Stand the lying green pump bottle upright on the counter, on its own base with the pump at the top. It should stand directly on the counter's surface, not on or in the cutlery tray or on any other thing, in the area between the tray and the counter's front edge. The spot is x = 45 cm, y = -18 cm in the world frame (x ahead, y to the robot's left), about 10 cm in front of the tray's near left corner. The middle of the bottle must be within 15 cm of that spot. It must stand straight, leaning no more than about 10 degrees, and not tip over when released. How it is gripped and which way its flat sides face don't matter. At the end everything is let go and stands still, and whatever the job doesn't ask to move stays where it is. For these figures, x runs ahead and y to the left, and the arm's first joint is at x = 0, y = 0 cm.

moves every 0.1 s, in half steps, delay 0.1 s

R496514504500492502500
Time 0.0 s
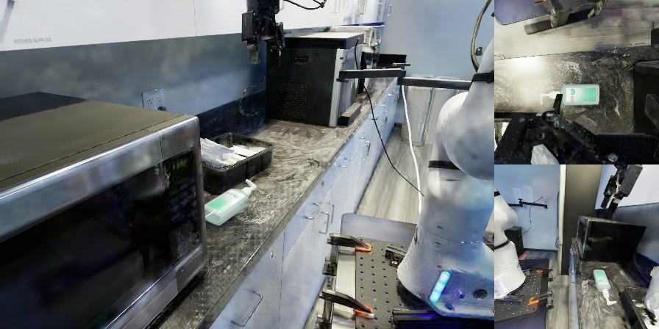C523 R511525444505597476445483418088e603460389

R490528505500482504500
R481550511499468508500
R475568516497458512500
R471578518497452514500
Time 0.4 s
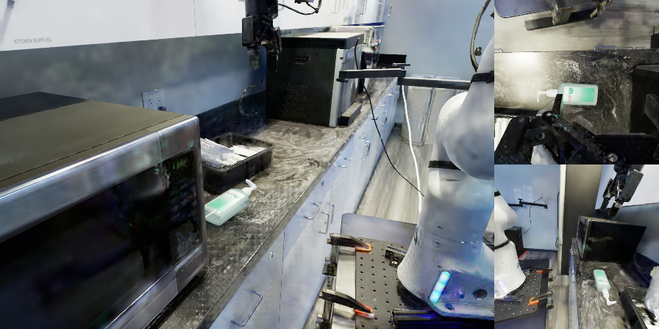C523 R509528444505597476454481413088e602460389

R471582518497450516500
R469582516497450518500
R469580514497450520500
R469578512494452522500
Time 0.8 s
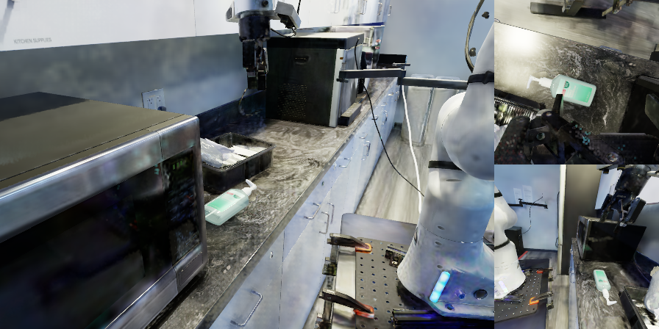C523 R506541447505597477478479405088e598460391

R469576512494452524500
R469576512496452524500
R469576512496450524500
R469578512496450524500
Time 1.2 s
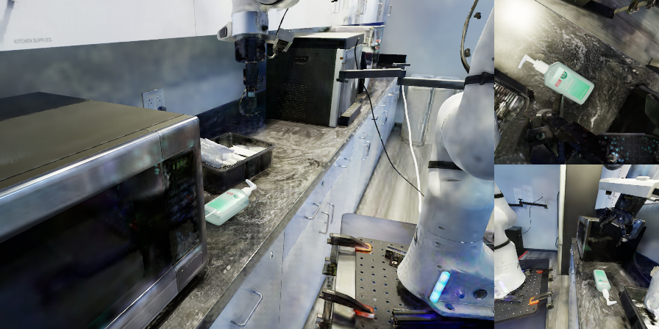C523 R502552449502597476504476403088e594460393

R469578512496452524500
R471578512498452526500
R471578512500452526500
R473578512500452526500
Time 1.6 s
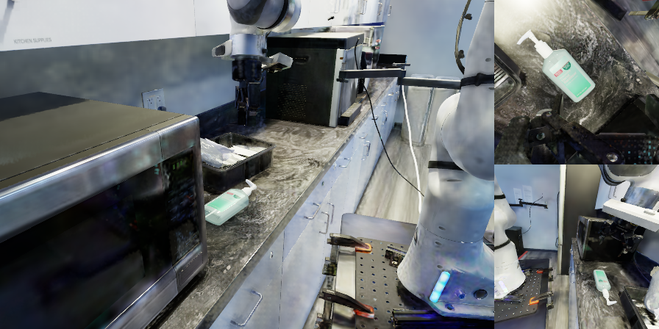C523 R498564451498597475530477407088e589461396

R473578510500454526500
R473578510500454528500
R475578510502454528500
R477580510504454528500
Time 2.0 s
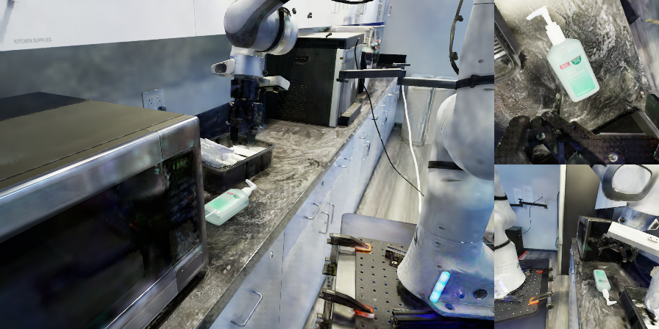C523 R495576453492596474554482418088e583462398

R477580510504454528500
R479582506504458528500
R481578507504462526500
R485568507504470522500
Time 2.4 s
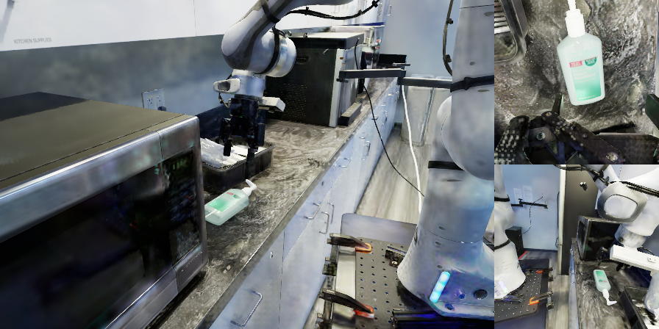C523 R492588453486595472573491432088e577464400

R488556505505480516500
R488544503503488510500
R488536499501492508500
R488528499501494508500
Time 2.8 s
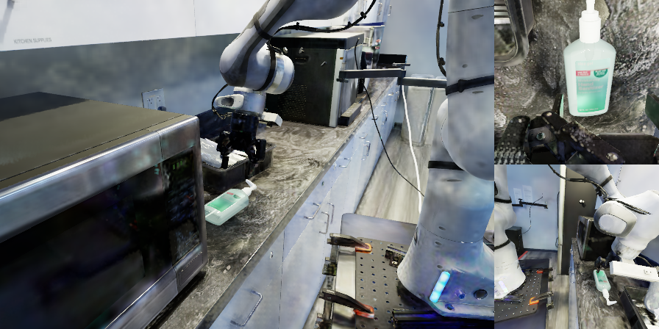C523 R492597453483595472580496440088e571466402

R488524499502496506500
R490520501502498506500
R492520499502498506500
R492518501502500506500
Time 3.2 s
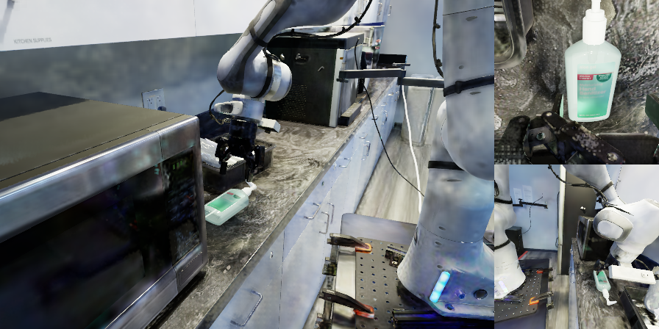C523 R491601452483594472581497442088e569467403

R492518501502500506500
R494512502
R494506502
R496502502
